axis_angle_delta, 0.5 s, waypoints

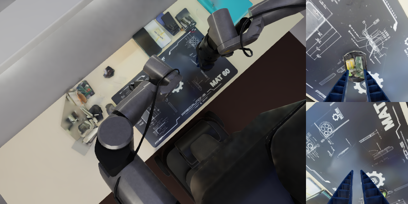R 315 -210 106, 2 2 -100, -86 50 -1, 14. L 341 -3 65, 2 4 -100, 81 -59 -1, 28. Camera 246 111 883, 8 -6 -99, -64 -76 -1

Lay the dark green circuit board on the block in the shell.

right position: -0.1 0.0 0.0; rotation: 0.43 0.47 -0.77 0.2; gripper: 1.5
left position: 0.3 -0.3 4.6; rotation: 0.54 -0.84 0.10 0.3; gripper: 2.8
